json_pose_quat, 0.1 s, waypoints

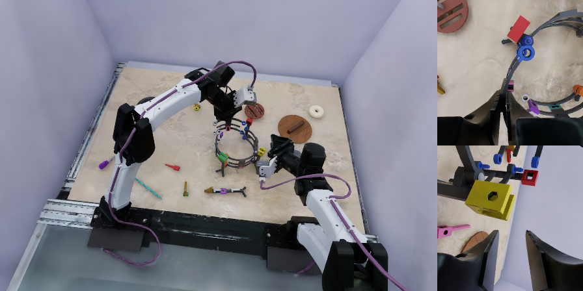R 303 -204 146, 65 66 -36, 33 19 93, 33. L 393 -45 138, 12 -59 -80, -99 -17 -2, 8. Camera -118 -37 864, 47 3 -88, 10 -99 2
{"right": {"position": [0.303, -0.204, 0.146], "rotation": [0.188, 0.351, 0.747, 0.532], "gripper": 0.033}, "left": {"position": [0.393, -0.045, 0.138], "rotation": [0.197, 0.724, -0.613, 0.248], "gripper": 0.008}}

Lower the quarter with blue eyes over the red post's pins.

{"right": {"position": [0.303, -0.204, 0.148], "rotation": [0.192, 0.350, 0.747, 0.532], "gripper": 0.034}, "left": {"position": [0.392, -0.046, 0.143], "rotation": [0.202, 0.722, -0.613, 0.252], "gripper": 0.000}}
